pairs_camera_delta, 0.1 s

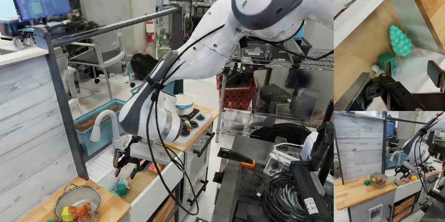R -152 230 847, -43 85 31, -85 -27 -46, 56. Camera 635, 0 -87 -50

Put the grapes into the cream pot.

position x=-3 y=+5 z=+0 rotation rx=-0.4 ry=+0.4 rz=+0.2 grip=-1
